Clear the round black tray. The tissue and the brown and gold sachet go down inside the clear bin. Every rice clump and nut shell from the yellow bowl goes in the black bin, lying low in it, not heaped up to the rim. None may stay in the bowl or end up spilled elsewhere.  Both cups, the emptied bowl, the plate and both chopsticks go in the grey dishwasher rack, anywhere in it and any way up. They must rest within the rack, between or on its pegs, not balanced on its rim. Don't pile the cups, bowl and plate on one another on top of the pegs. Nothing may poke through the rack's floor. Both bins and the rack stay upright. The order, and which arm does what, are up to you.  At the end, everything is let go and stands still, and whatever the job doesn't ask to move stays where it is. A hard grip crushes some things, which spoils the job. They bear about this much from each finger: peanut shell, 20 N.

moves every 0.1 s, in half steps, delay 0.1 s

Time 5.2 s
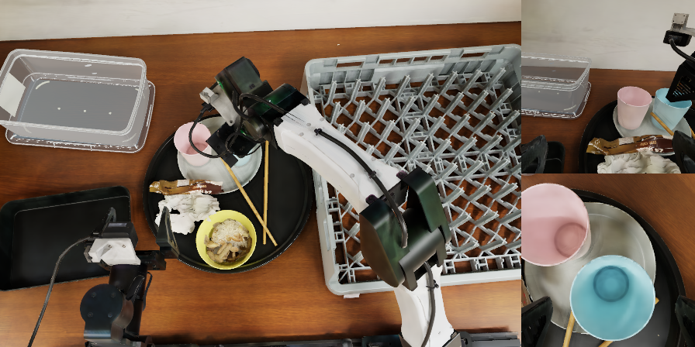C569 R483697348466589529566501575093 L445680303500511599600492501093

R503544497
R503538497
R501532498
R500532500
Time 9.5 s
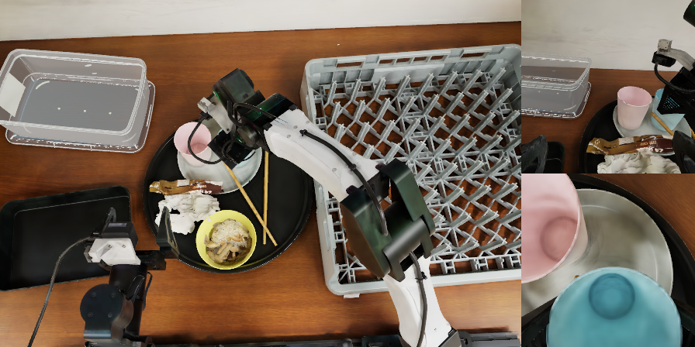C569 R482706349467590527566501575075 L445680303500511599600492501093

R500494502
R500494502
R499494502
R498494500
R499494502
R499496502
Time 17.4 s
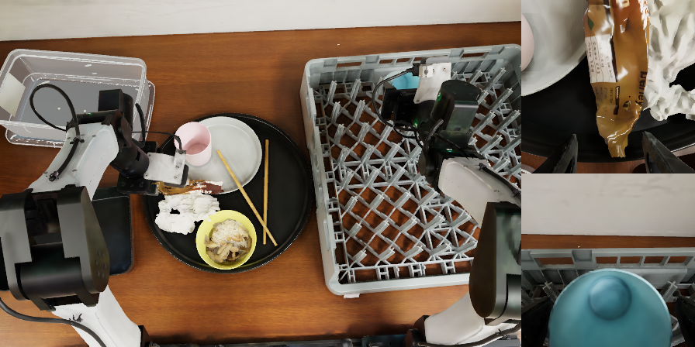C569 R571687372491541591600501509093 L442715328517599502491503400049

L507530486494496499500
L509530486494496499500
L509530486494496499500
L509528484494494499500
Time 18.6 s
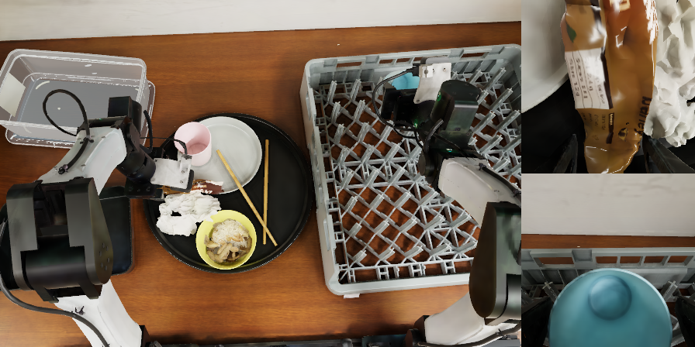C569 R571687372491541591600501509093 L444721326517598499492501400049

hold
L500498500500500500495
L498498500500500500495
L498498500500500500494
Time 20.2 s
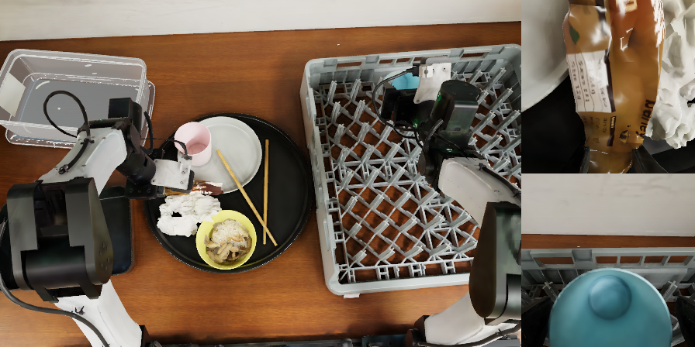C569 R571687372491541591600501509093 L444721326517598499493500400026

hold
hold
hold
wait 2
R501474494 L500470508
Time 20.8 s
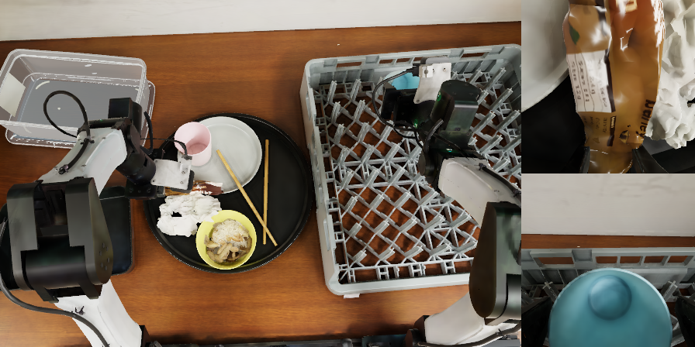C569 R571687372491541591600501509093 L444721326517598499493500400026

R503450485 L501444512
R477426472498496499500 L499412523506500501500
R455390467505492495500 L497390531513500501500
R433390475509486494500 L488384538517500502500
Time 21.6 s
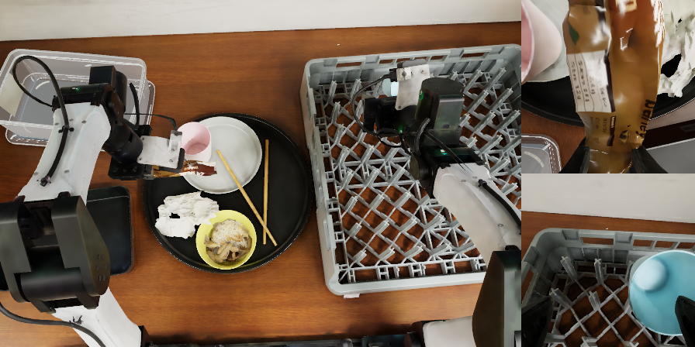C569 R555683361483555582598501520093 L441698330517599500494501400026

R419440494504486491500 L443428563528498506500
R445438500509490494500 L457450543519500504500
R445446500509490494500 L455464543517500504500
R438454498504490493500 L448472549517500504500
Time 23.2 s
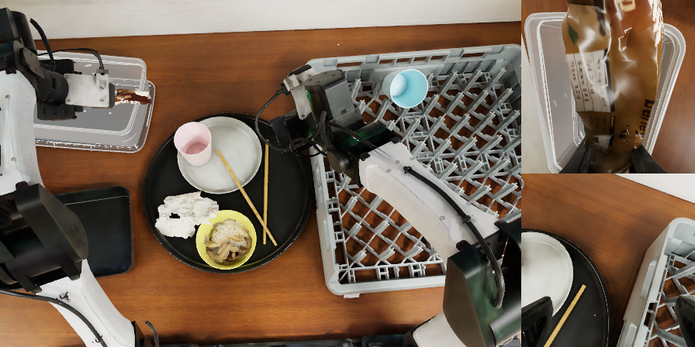C569 R513684353469571563588496548093 L410681360506591540501540409026

R415494495495488497500 L434492569524498505500
R408498492493486496500 L432508563521498503500
R410498492493486496500 L435520558519498502500
R412496494495486497500 L439528555517498502500
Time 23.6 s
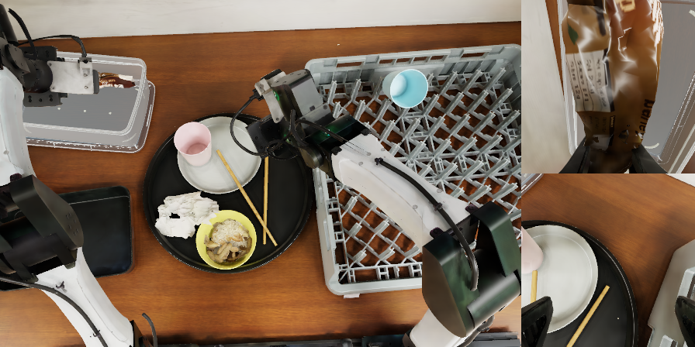C569 R500688351466577555583497555093 L399681370503585552502552415026

R412496494495486497500 L450550549511500502500
R410498492495486497500 L460566540506500501500
R408498492493484497500 L467580536
R408498491493484497500 L477590526
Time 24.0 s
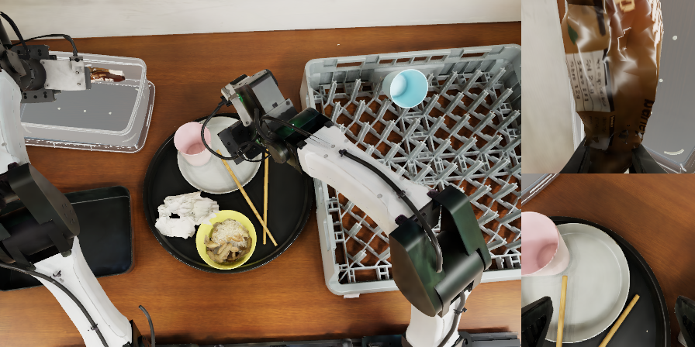C569 R487692349465581547578498562093 L393689378501582557502557418026

R409496490494484499500 L483598516
R414494491496486499500 L491600506
R430492491496488501500 L494592499495502495500
R439488494497488503500 L494584499493502496500
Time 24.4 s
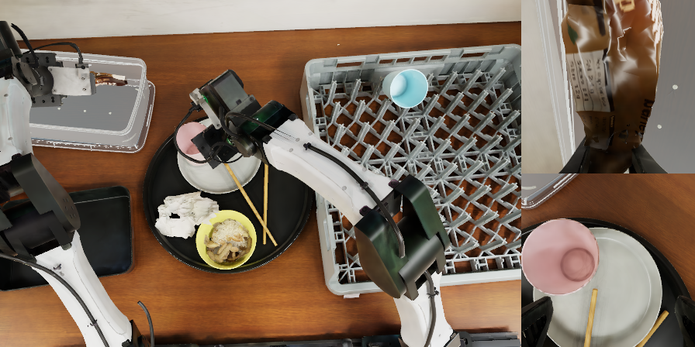C569 R475694348465584541574499567093 L391700381501581559502559419026

R447486494497490503500 L494572501495502497500
R450486495499490502500 L493564504
R453486492499492502500 L494560499
R457488491499492502500 L496558499493500497500
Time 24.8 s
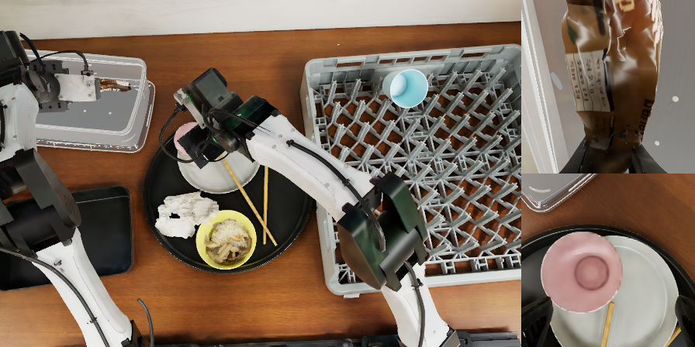C569 R470695348464586537572500570093 L391706382501581559501559419026

R461486493499492502500 L495556497493500497500
R465486492499492502500 L496552499
R465486492500494502500 L494548501
R465486492500494502500 L494546501
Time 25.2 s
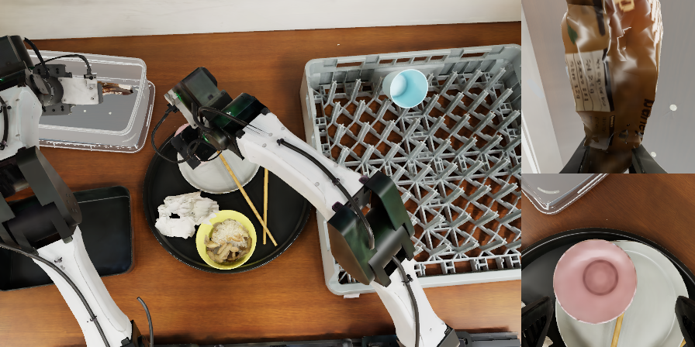C569 R466695348464586535571501571093 L390710383501582558502558418026

R469488491500494502500 L494542501
R478488493 L496534499
R482486494 L496528499
R485484495 L496524499
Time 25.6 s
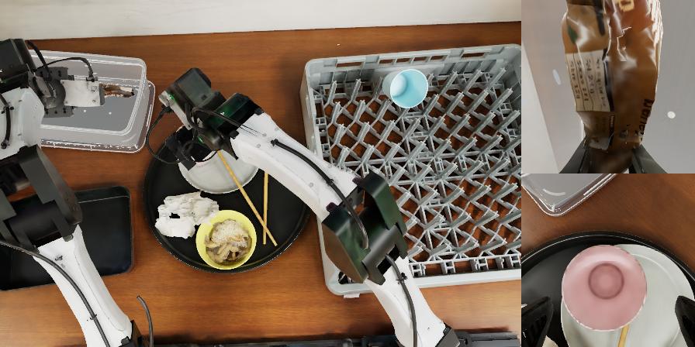C569 R465696347464587535570501572093 L390712383501582558502557418026

R485484495 L496526499
R484486493 L496526499
R486490493 L496522499
R490494494 L496514499
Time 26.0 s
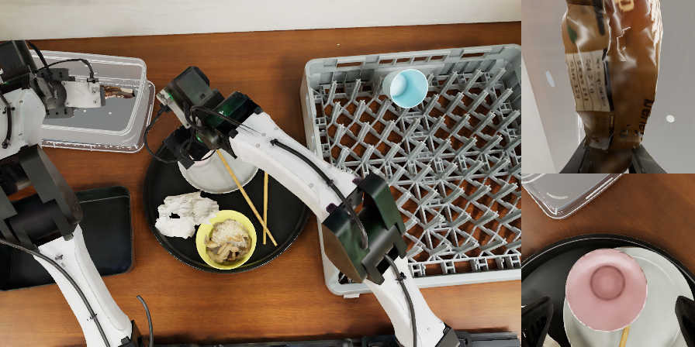C569 R463694347462586535569501572093 L390715383502583556502556417024

R495498497 L496504499500500500507
L496498501
L496498501
hold
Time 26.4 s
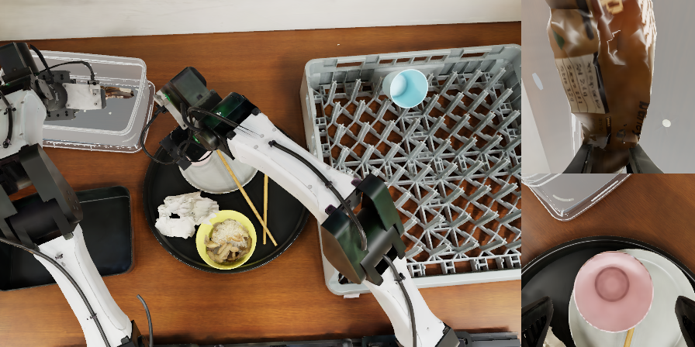C569 R462694347462586534569501573093 L390715382502583556502556417023

hold
hold
hold
L500496502
L500496502
L500496502
L500496502
L500496502
L500496502
L500496502
L500496502
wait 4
R500516502 L500500500500500500519
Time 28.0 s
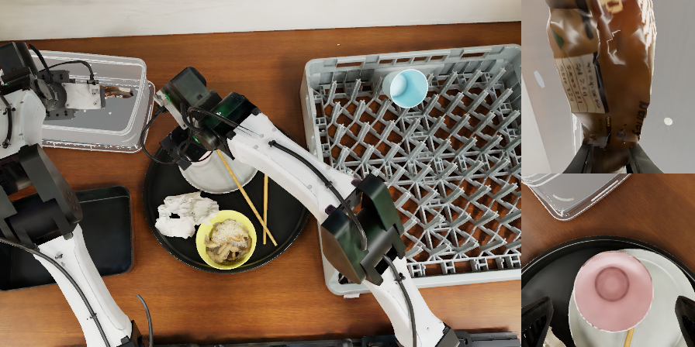C569 R463694347462586534569501573093 L390715383502583556502556417023

R498532500 L500500500500500500519
R495544503 L500500500500500500509
R496558501
R498558500495498495500
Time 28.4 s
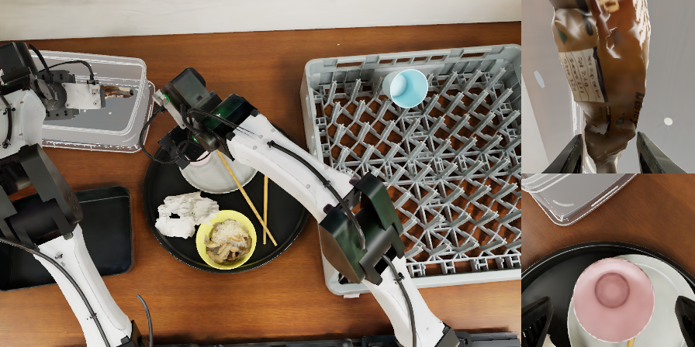C569 R461696348461585536569501573093 L390715383502583556502556417041

R500548498
R498534500
R495524503
R491522506
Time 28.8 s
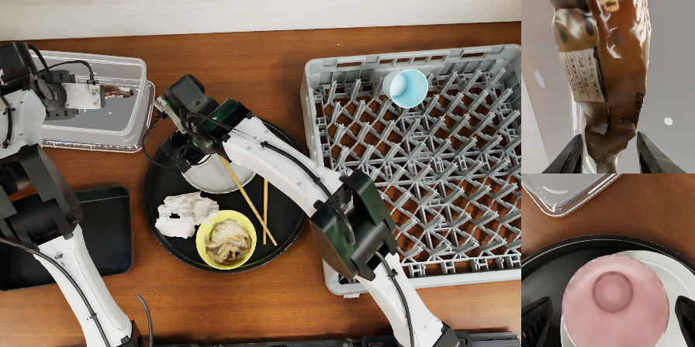C569 R461702348463587533569501573093 L390715383502583556502556417041

R490518509
R486514511
R488506511
R490500509
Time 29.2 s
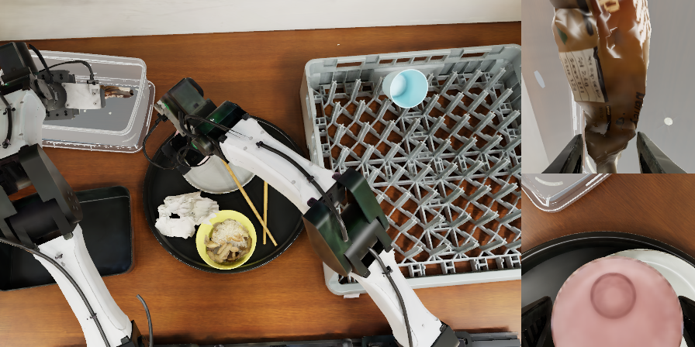C569 R460706349464587533569501573093 L390715383502583556502556417041

R491496506
R493494506
R493494506
R495496505
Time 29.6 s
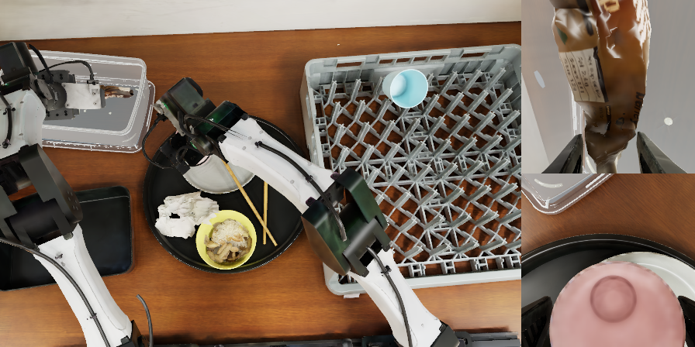C569 R460706349463587533569501573093 L390715383502583556502556417041

R497496503
hold
hold
R500500502502500500495
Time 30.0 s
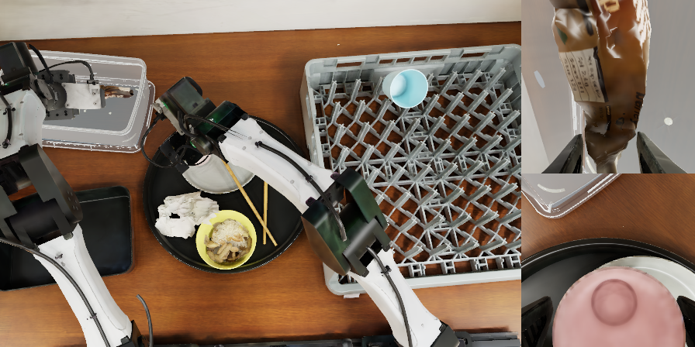C569 R459706349462586533568502573093 L390715383502583556502556417041

R500500502502500500495
R502502500500500500492
R504502499500502500492
R504502499500502500492
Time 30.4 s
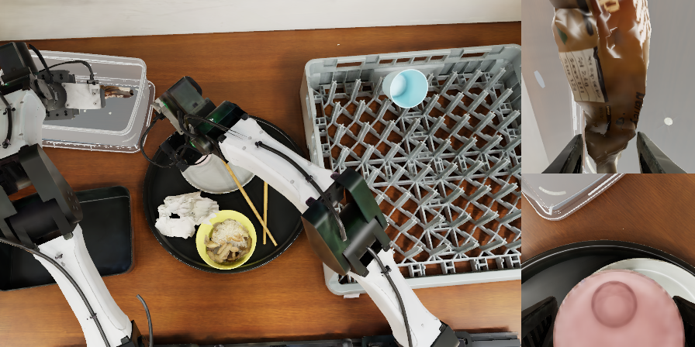C569 R459705350461586534568502573082 L390715383502583556502556417041

R503504497500502498492
R505504497498502499492
R505504497498500499492
R505504495498500499492
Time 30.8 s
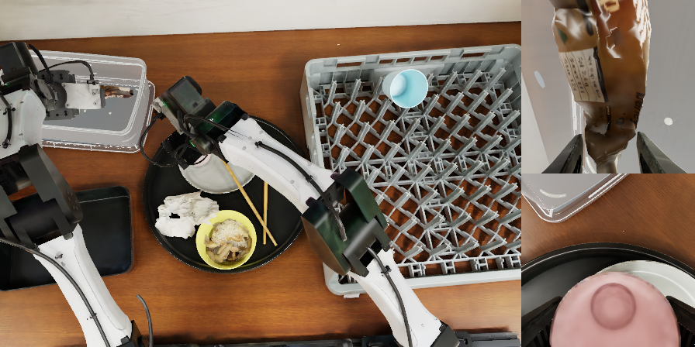C569 R458705350461586534568502573075 L390715383502583556502556417041

R505504497498500499495
R505504497500500498495
R505504497500500498506
R505504497
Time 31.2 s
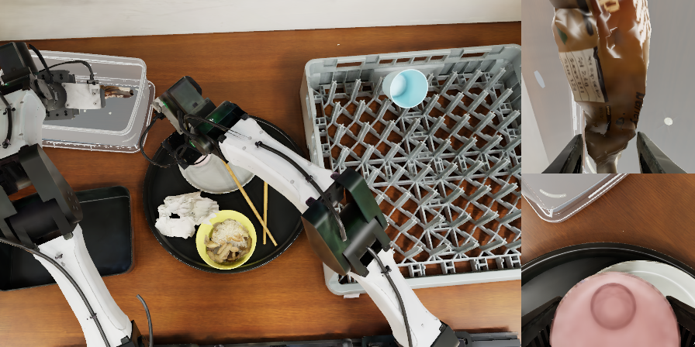C569 R458705350461585534568502573075 L390715383502583556502556417041

R503504497
R503504497
R503504497
R503504497
R501504498
R501504498
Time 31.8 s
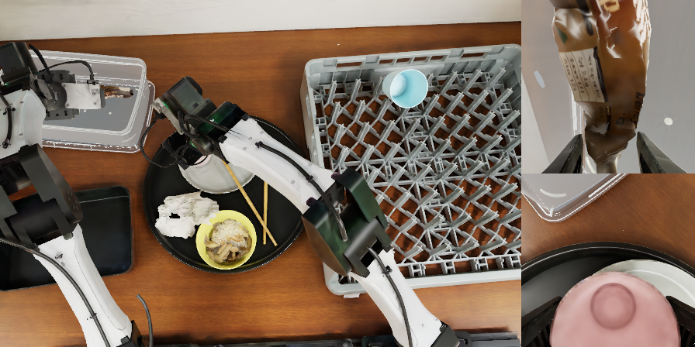C569 R459705350461585534568502573075 L390715383502583556502556417041

R501504498
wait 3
R498482500 L498472500
R497462503 L499444502
R497436505 L498404500
R489414515508502508500 L499376496
R492404527516504515500 L512376483506500501500
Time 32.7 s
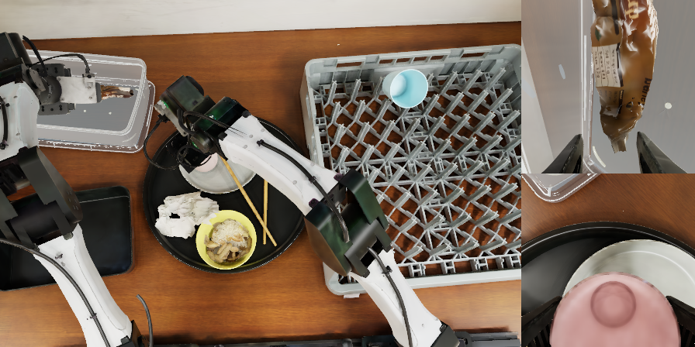C569 R462703347467590529568502573075 L390707381503585553503552415041

R505404530518508516500 L523376474508502500500
R513402528518508516500 L527382467508502498500
R526392531525512519500 L543404453505502495500
R537386543530516522500 L556434440502504491500
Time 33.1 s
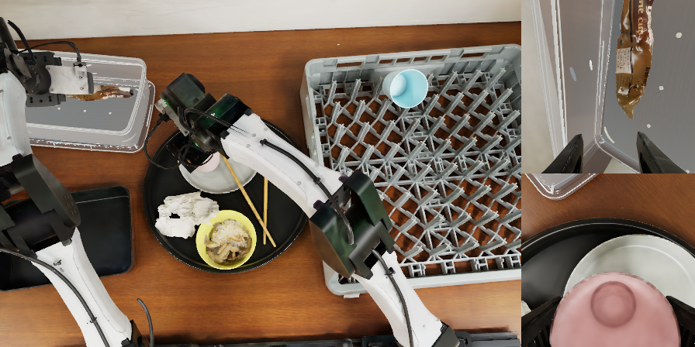C569 R464700346466589530569501573075 L393693377504584554503554416041

R552390546529520520500 L568456429497504486500
R536404541524518517500 L552466449498502490500
R540412540524518517500 L554464451500500490500
R542414540527518518500 L565464442497502488500
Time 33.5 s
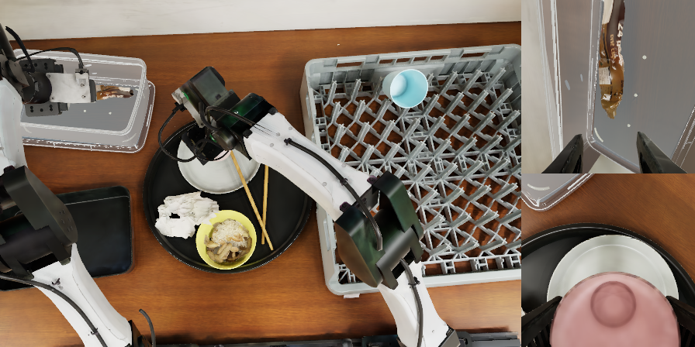C569 R472694349465585539573499568075 L399690368509585551504551414041

R557410540529520518500 L575462431497502486500
R540410540526518516500 L557460452502502489500
R540408540526518516500 L558466448500500490500
R542410540529518518500 L562478439497500488500
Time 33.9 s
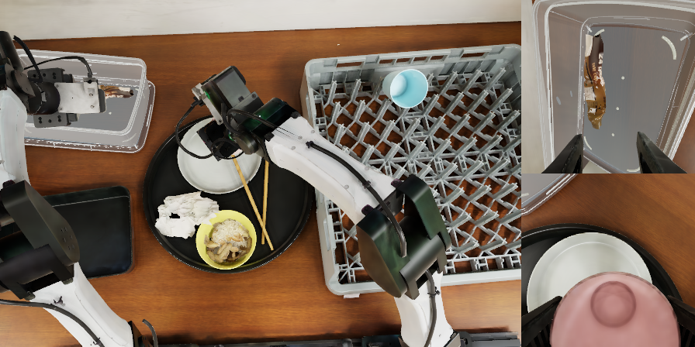C569 R480691351466582546577496563075 L407687361514586550506549413041

R557412540529522518500 L574482428494502485500
R544412539526518516500 L557476446499502488500
R544410539526520516500 L557478446499502488500
R546412539529520518500 L563488434497502486500
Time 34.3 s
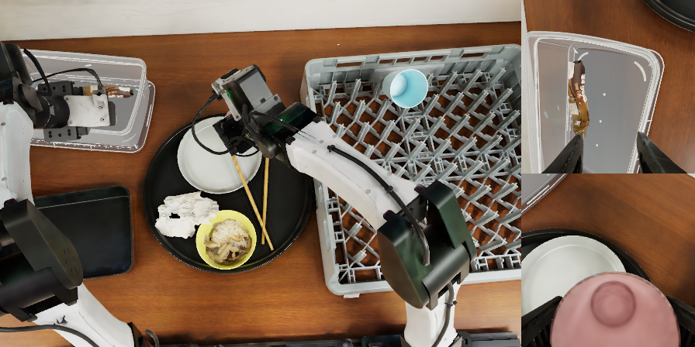C569 R488689353467578554582495557075 L414686352519586547507547412041

R558412540529522518500 L575492425494502485500
R545414537526518516500 L559488445497502488500
R545412537526518516500 L557490446497500488500
R547412536529518518500 L561502435495500487500
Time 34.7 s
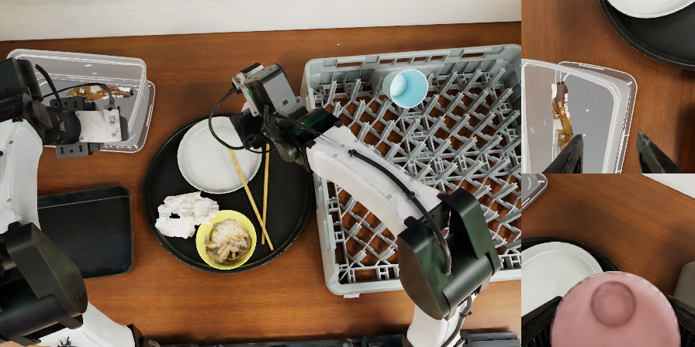C569 R496686356469573561586494551075 L423686344525586544508544410041

R560412537531522518500 L573506424494502485500
R547416534526518515500 L555498446497502488500
R549416534526518515500 L554498449499502488500
R551414535528518516500 L560508439497500486500
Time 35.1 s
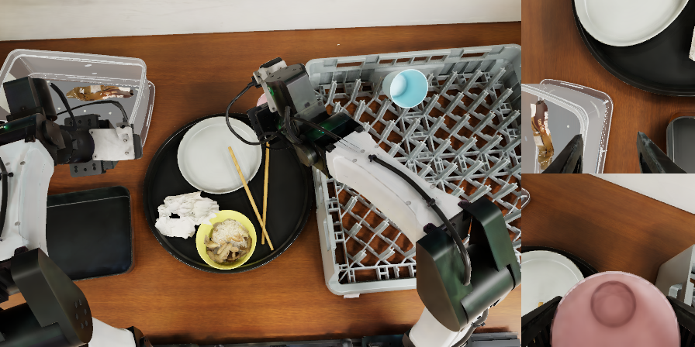C569 R503683358471568567589494545075 L430687335530586542509541409041

R566412536531522518500 L571514424494502485500
R571410539533524517500 L573510426494502485500
R572410535533524517500 L571512426494502485500
R571412533530522516500 L571516426494502483500
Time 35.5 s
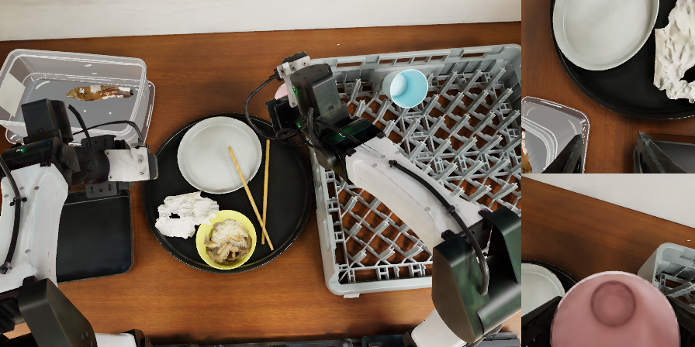C569 R514679361475560576593494536075 L440690325536585538510537408041

R573418532530522516500 L571518424494500483495
R573420532533522517500 L571516424492500483495
R575426530532522515500 L571516424492500483500
R573438524530522514500 L569518425492500483500
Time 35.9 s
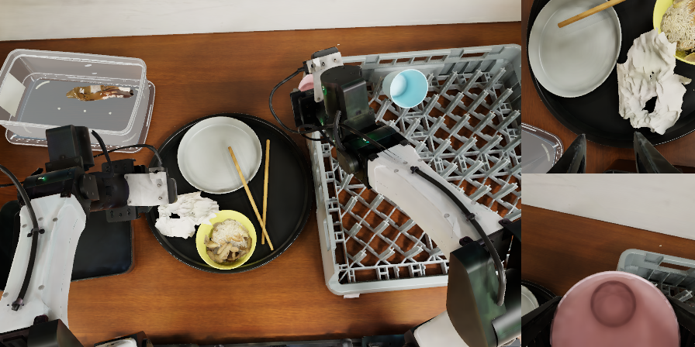C569 R525677364480553583596495527075 L450692314543584534510533406037

R571448523530522514500 L571522424492500481500
R568454519530520514500 L569522425492500481500
R560466519527518512500 L568522423490500482500
R552474521525518513500 L568522421490500482500
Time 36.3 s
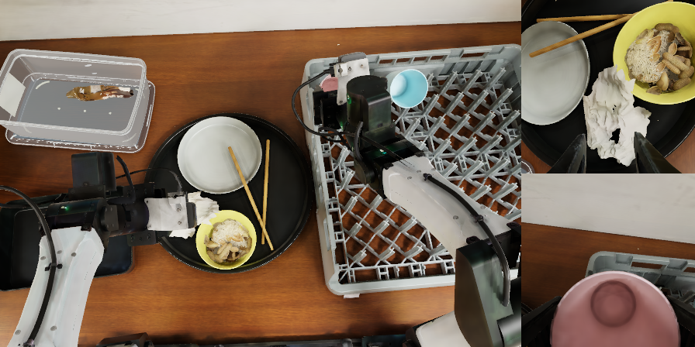C569 R536680366486545588598497518075 L461695304549581531510530405037

R544480523523516511500 L566522423488498482500
R534492523519512510500 L564524422488498482495
R528508522514510507500 L561524424488496482495
R519514520512508506500 L554524430486496485500
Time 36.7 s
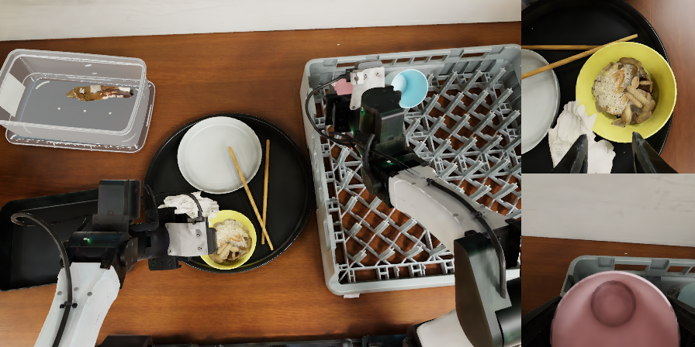C569 R541682367489537592599499513075 L471698293556578528510527404032

R514514517508508506500 L542522443487496487500
R508510517505506505500 L534522453487496489500
R504506518505504505500 L529522458490496490500
R502502516505502505500 L526520461490496492500
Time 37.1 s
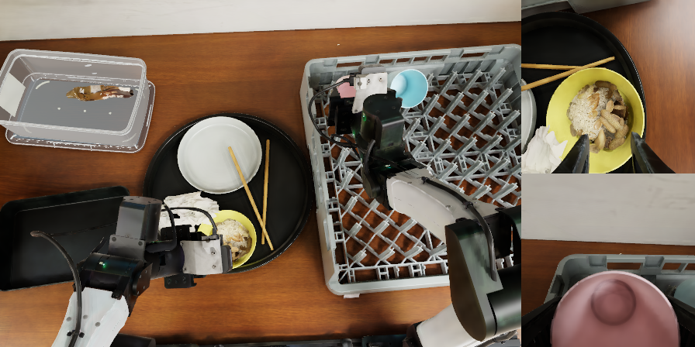C569 R543685368491535593599499510075 L477699287560576525511524403032

R502502516 L521518464490496494500
R499500515 L516518470491496496500
R499500515 L512520473491496496500
R499502515 L510520473493496497500
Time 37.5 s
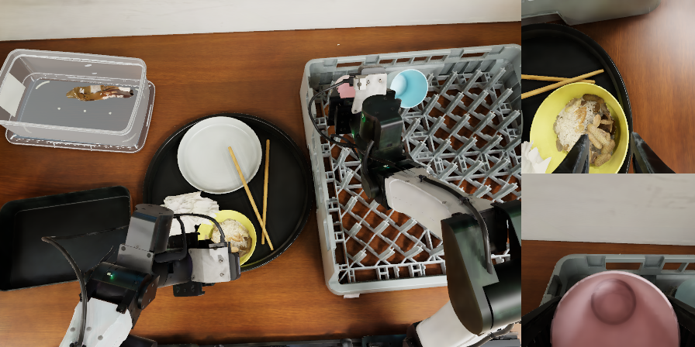C569 R543685368491534594600499510075 L481699284562574524511521403032

R499502515 L510522473493496497500
R499502515 L508520473494496499500
R499500513 L501520479494496501500
R499500513 L496518484494496501500
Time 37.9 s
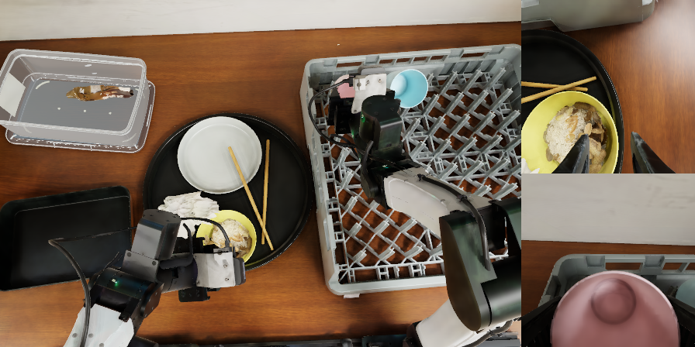C569 R543686369492534594600499509075 L483700282564574522512520403032

R499500513 L495518487
R499500513 L495518487
R498496511 L495518487
R498494509 L495518487
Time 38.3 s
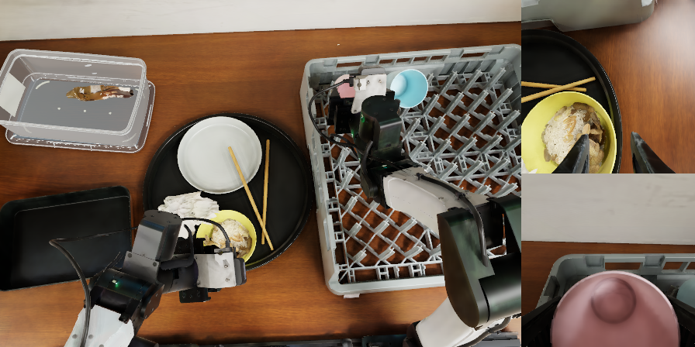C569 R543687369492534594600500509075 L483700282564574522512519403032

R498492509 L496514491
R497492507 L499508496
R497490505 L500504498
R497490505
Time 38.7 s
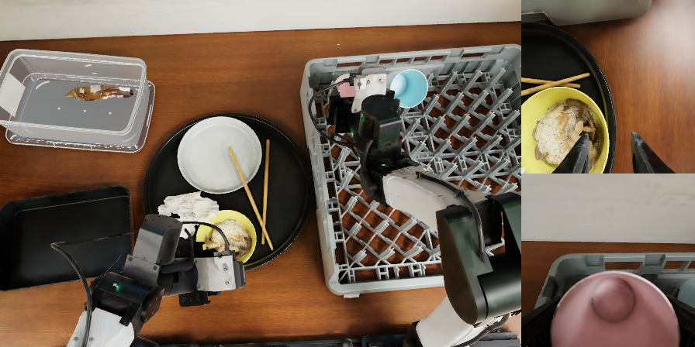C569 R543687370492534594600500509075 L483702281563574522513518402032

R497490505
R497490505
R497490505
R497490505
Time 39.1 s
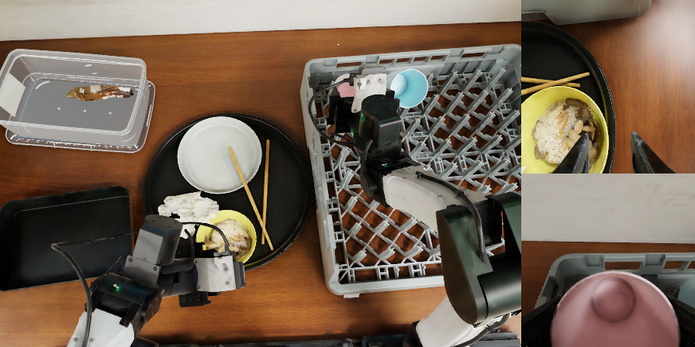C569 R543687370492534594600500509075 L483702280563574522513518402032

R497490503
R497490503
R499492502
R500494500
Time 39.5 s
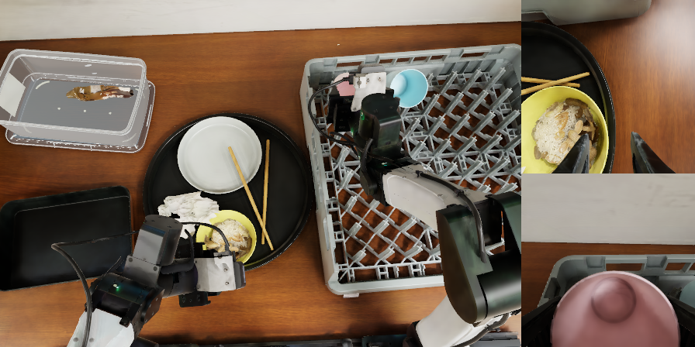C569 R542686370490533594599501510075 L483702280563574522513518402032

R504496499
R506496499
R506496499
R504496499
R504498499
R503496497
R503496497
R506498499 L503516505
R508498498 L506530509
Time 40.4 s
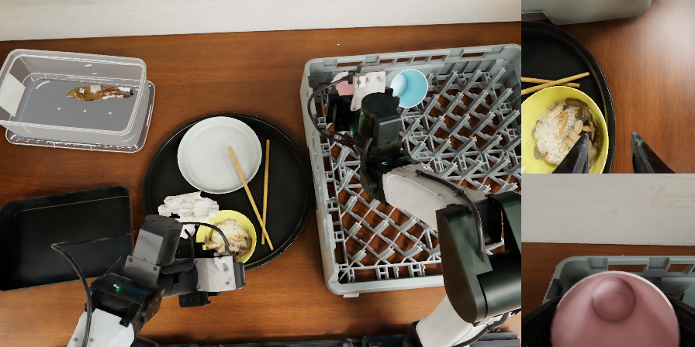C569 R542686370490533594599501510075 L483702281564574523513520403032

R508498498 L506542507
R510498498 L505546503
R510498498 L505542503
R510500498 L502530501
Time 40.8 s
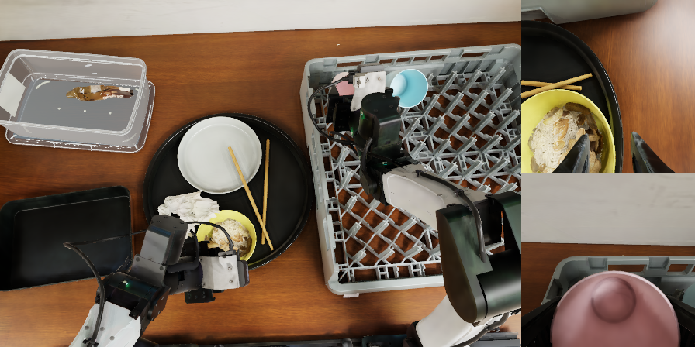C569 R542686370490533594599501510075 L485709283564573523512520403032

R510500498 L502524501
R510500498 L503518503
R510500498 L505520503
R507500496 L505520503
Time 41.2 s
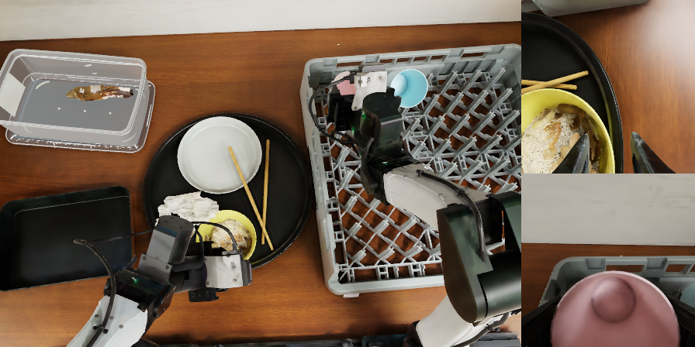C569 R543686371491533594600501509075 L486712283564574523512519403032

R503500495 L505520505
R499500496 L503520503
R500496498 L500514502
R500496498 L498510499
